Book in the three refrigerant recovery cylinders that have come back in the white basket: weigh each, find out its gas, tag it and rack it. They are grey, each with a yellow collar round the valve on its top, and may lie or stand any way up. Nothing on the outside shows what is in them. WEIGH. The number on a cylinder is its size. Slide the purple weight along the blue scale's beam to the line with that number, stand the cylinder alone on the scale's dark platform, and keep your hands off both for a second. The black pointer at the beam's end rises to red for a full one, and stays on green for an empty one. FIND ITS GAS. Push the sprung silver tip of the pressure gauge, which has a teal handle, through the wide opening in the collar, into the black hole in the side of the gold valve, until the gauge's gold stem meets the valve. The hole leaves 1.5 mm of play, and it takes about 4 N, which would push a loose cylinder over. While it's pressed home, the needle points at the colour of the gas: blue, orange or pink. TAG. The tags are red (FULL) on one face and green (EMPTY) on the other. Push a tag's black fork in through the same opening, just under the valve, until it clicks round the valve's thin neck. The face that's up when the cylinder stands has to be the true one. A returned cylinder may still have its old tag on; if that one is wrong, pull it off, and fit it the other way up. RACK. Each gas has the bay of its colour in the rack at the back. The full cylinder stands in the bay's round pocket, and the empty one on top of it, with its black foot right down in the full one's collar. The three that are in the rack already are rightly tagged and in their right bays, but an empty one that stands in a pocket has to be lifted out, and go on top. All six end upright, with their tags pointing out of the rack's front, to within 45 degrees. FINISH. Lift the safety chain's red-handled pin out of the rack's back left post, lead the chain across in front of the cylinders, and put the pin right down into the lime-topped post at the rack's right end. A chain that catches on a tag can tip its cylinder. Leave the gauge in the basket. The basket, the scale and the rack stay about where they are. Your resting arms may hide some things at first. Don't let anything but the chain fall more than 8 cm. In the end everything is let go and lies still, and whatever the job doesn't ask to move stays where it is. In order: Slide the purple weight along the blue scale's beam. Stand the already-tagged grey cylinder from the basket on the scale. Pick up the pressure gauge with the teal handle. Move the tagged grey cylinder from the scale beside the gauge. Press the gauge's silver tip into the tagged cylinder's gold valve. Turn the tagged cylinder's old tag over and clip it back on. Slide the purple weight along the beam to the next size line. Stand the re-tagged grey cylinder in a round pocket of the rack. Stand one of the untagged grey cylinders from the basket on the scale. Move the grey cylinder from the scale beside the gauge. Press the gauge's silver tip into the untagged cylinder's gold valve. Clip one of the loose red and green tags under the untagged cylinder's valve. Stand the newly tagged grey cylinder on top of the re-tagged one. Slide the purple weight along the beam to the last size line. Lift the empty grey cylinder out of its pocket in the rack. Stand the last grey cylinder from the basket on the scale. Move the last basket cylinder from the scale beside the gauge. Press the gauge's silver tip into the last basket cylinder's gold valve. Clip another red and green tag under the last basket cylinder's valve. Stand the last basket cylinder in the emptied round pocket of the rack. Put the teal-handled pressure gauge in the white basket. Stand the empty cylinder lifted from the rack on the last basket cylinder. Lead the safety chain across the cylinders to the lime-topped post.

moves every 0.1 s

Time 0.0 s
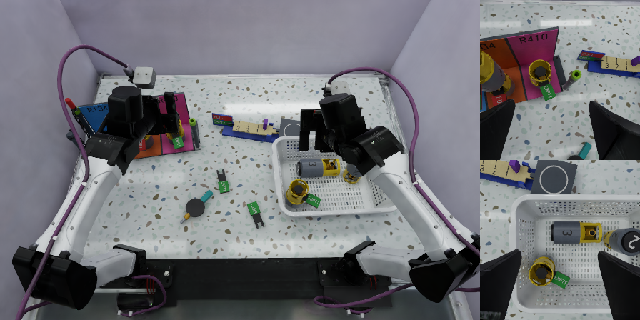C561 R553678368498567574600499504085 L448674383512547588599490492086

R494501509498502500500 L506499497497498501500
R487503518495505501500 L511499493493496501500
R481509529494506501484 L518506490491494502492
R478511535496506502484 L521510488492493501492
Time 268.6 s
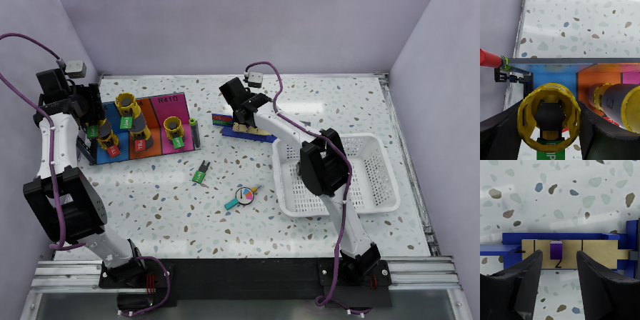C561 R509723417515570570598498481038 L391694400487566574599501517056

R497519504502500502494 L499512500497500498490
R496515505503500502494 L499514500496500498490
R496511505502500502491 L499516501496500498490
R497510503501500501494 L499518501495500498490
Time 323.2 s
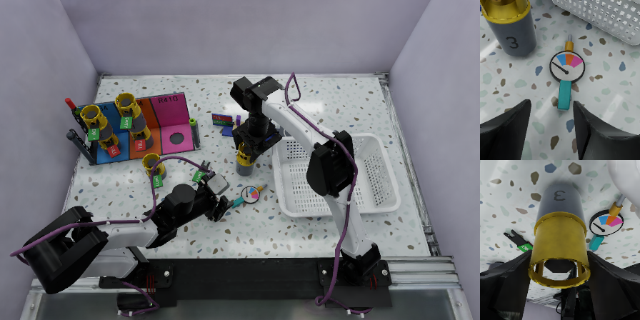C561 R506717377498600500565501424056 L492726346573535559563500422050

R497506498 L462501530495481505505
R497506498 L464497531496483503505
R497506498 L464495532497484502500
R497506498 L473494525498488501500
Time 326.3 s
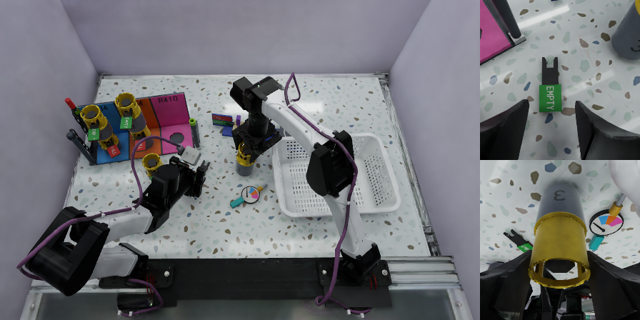C561 R506717377498600500565501424056 L466728366536544582591500459054

R498506498
R496506497500494499490 L499507501
R494505495500490498490 L498513502500499500500
R494505495500491498490 L499517504500498499500
R494505496500492498490 L499515505502498499500
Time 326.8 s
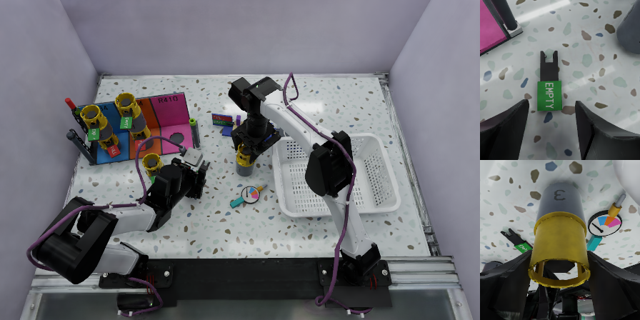C561 R505717377499600500568501426056 L467733367535547581591500460054

R495505496500495499490 L498508504504498498500
R497505498500496500514 L498505504504498498500
R497505498500497500513 L498504503504498498500
R498505498499497499511 L498504502503498498500
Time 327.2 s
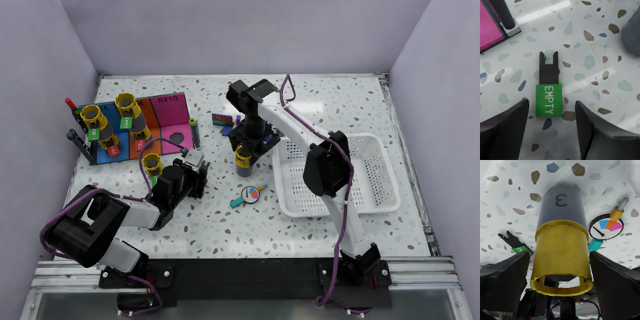C561 R505721377501600500569499428067 L467736368535546581592500460054

R498497497 L497506501503499499500
R497486498502498502500 L497506501503499499500
R497485498503498503500 L497506500503499499500
R497488499503499503500 L497507499
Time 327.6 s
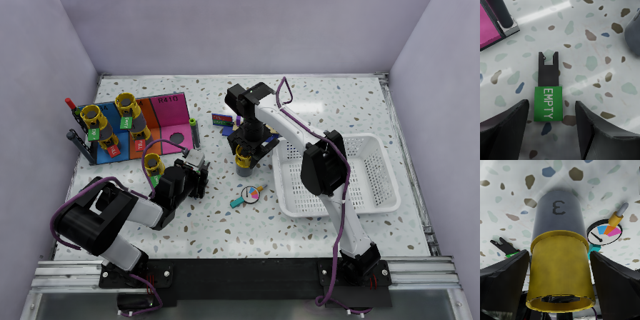C561 R505723376502600498571497429067 L468738369535546582592500461054

R498488500503500503500 L497503499502499499493
R499488500502500503500 L496500499502499499493
R499487500502501503500 L496499498502499499494
R499486500502501503500 L496500497
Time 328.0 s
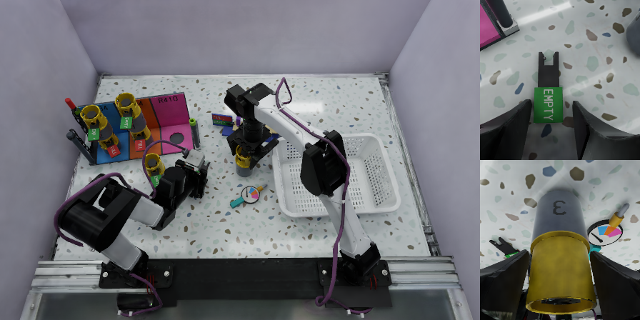C561 R504724376502600498571497430067 L468739370535545582592500461048

R499486500502501503500 L496500497
R499486500502501503500 L496500497
R499487500502501503500 L496501497501499500493
R499490500502501502500 L497501498500499500493
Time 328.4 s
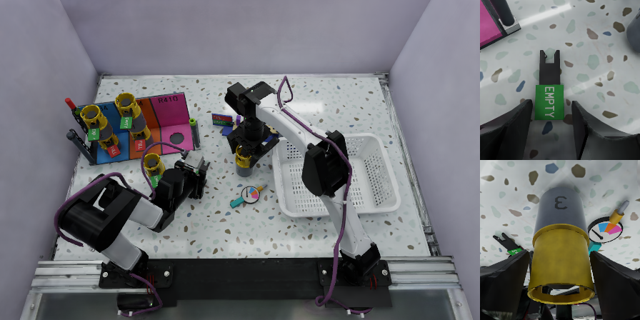C561 R504721376500600500571500430067 L467739369535544583592500461044

R500495499 L499500500500500500494
hold
R500505499
R499505500
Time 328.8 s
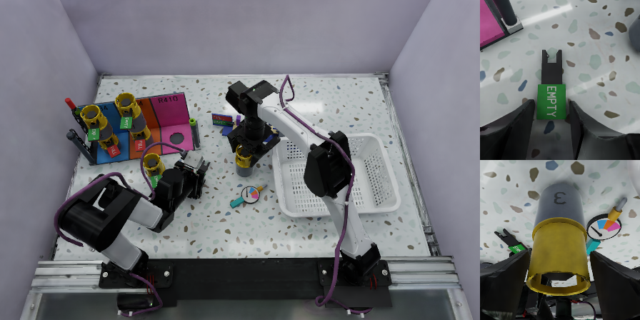C561 R504719376500600501571501430067 L467739369534544583592500462041

R499504501499500500474 L501500499500501500474
R499503501499500500474 L501500499500501500474
R499503500499500500481 L501500499500500500481
R499503500499500500487 L500500499500500500485
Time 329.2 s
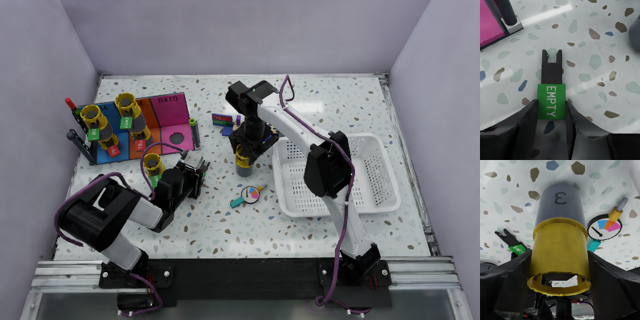C561 R504719376500600501571501430056 L467739369534544583592500462031

R499503500499500500487 L500500499500500500485
R499503500499500500487 L500500499500500500485
R499503501
R499503501
R500503501
R500503501
R500503501
R500503501
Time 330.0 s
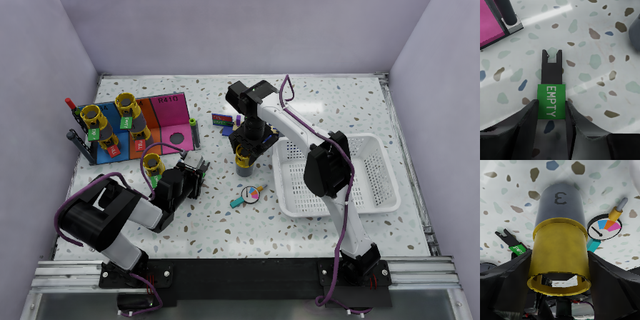C561 R504719376500600501571501430056 L466739369534544583592500462031

R500503501
R500503500
R500503500
R499503500
R500502500
R500502500
R500502500
R500491501502501504490
R501479501505502508490
R501469500508503512490
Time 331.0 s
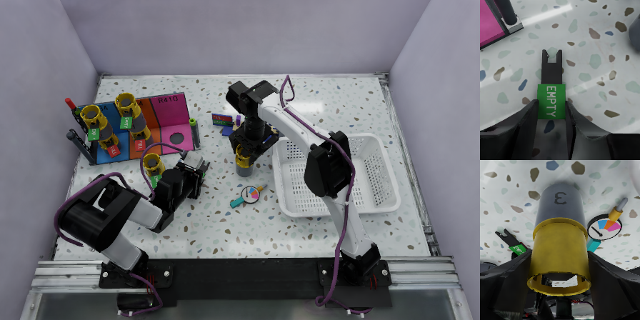C561 R505719376499600501571502429056 L466739369534544583592500462031

R499460498510503516490
R495453499513503520490 L501492498
R493445499515504523490 L502483496
R490442499518504525490 L501473491
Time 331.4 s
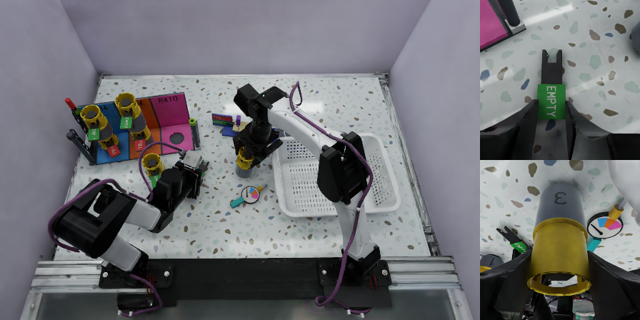C561 R506718373490599505569510428056 L466736368534543584593500463031

R489438502520504527490 L502468488
R487440506521504527490 L503473484496501497490
R486443508521505528490 L502481484493501494490
R485448509521505527490 L501488487490500488490
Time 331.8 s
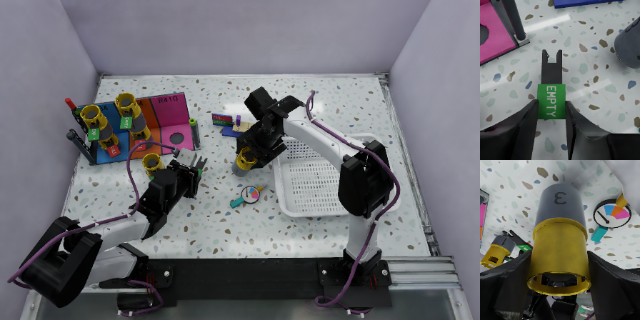C561 R506713370476596514564527428056 L466725364535540585593496463031

R485451508521504527490 L502490490488500482490
R484450509521504527490 L505489491487501477490
R483447511522504528490 L508487491487502474490
R482446512523504528490 L512485489487504472490
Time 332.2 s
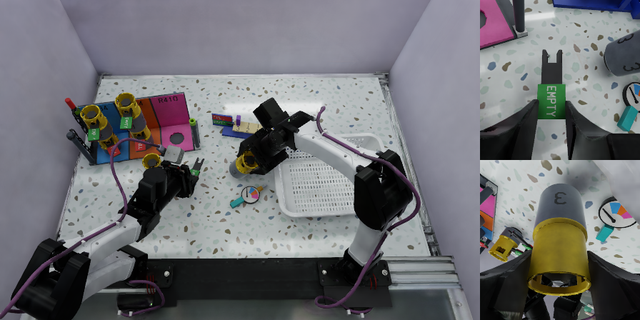C561 R506714368465591522557539428056 L464722362540540583591474468031

R482444513523503528490 L513484487487505471490
R480444513523503528490 L513484486487506471490
R479443512524502529490 L513484485486507471490
R479443512524502529490 L513485483485507471490
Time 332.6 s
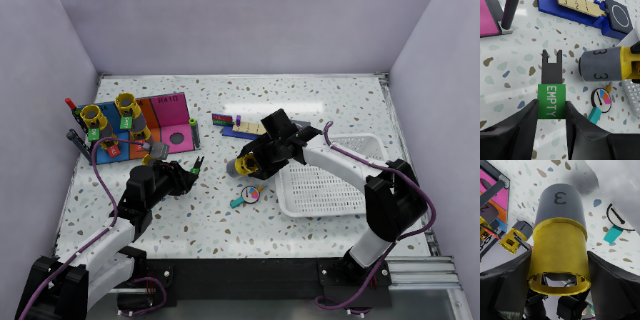C561 R505715366456585530549551429056 L465717360549535580581448473031

R479441512524502529490 L513486481484508472490
R478438513524502529490 L513486480483508472490
R477436515525502530490 L513486480483509472490
R478435515526502530490 L512486480482509473490
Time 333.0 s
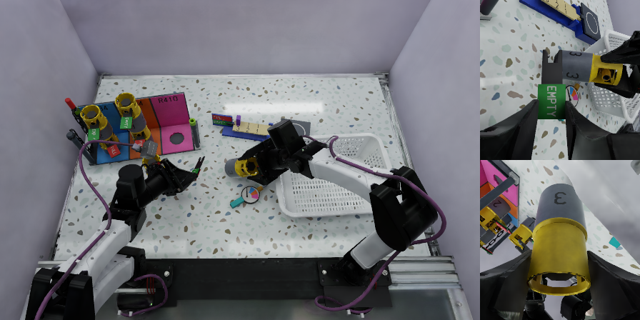C561 R505716366449577538540561431056 L466712357559531575565426479031

R478433514526501530490 L512486480482510473490
R479435512525501529490 L512484480482510473490
R480439510524500528490 L511483480481511473490
R481442509523500527490 L511482481481511474490
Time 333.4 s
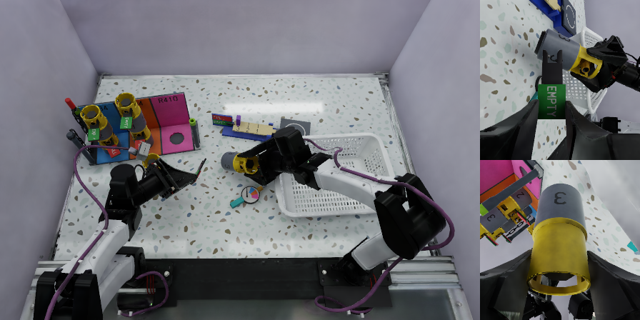C561 R504713367441566546531571437056 L467709354567528569547412490031

R483445508522499526490 L511481482481511474490
R484448507520499523490 L511481482481512475490
R487451506518499521490 L510480483481512476490
R488453505516500519490 L509480484481512477490
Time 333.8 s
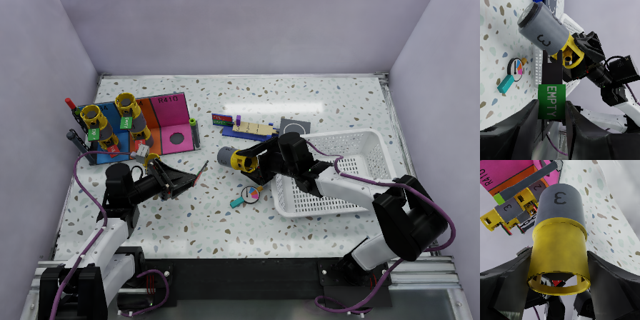C561 R502710368435555552521580443056 L468705351576523561525403505031

R489455504515500517490 L509480485481512477490
R490456504514499516490 L509479486480513478490
R491457504514499515490 L508480486480513478490
R491458504514499515490 L508481487479513479490
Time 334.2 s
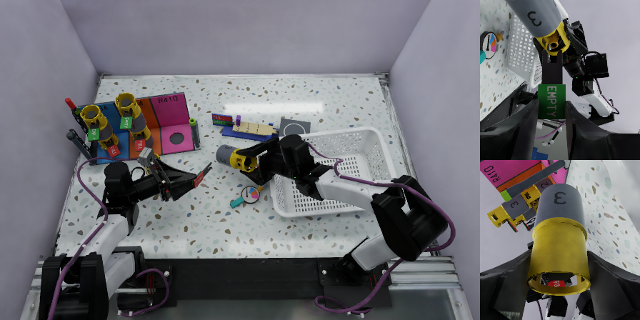C561 R502709368433550555517582446056 L470700348585516550504403526031

R491458503514499515490 L508480488479513480490
R491459503513499514490 L515480492484512485490
R491460503512499513490 L520480495490510490490
R491460503512499512490 L523480499495508494490
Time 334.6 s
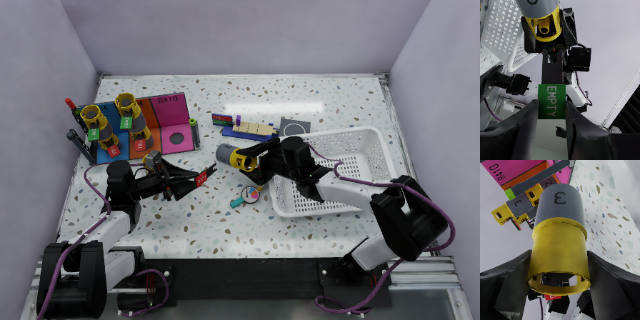C561 R501708368432547556514584447056 L474696346590512541493409541031

R491461503511499512490 L521481502499506496490
R492461503511499512490 L516484511501502498490
R492462503511499511490 L512488515
R493465503510499510490 L511491516
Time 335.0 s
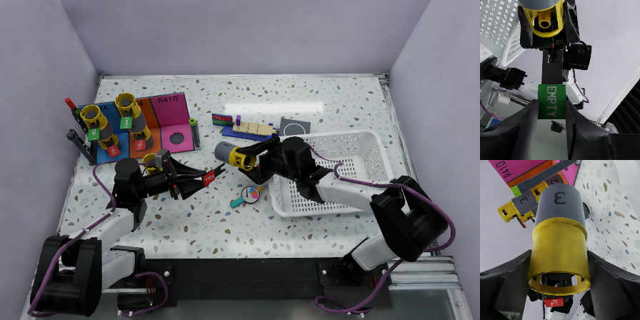C561 R501706368430543557511585449056 L478694346592511538492411544031

R494469502509498508490 L510492515503500499490
R496476502508499506490 L510492514504501499490
R498481504507500504490 L509491513504501499490
R500484506506501503490 L509491513505501499490
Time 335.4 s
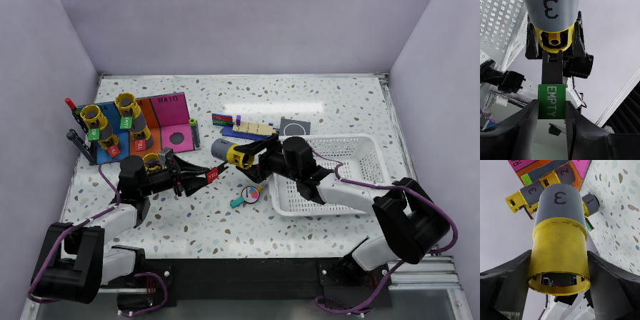C561 R499702367427538557508587452056 L480695348592512539492412546031

R500488505505501502490 L508490510505501499490
R501492505503501501490 L506490508505501500490
R501497504 L504490506505501500490
R501499503 L504490506505501500490
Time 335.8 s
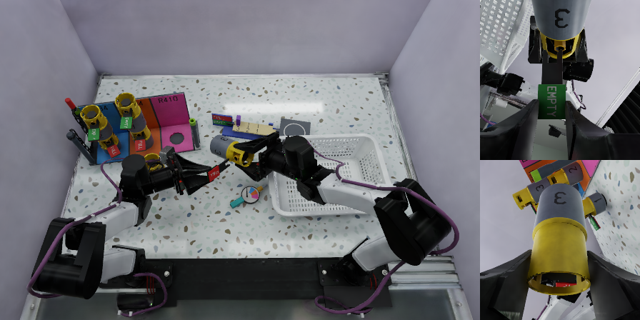C561 R499699368426534558506589455056 L481695350591511539492411545031

R501500503 L504490505505502500490
R501499503 L504490505504502500490
R501499503 L503492504504502500490
R500499502 L502497502
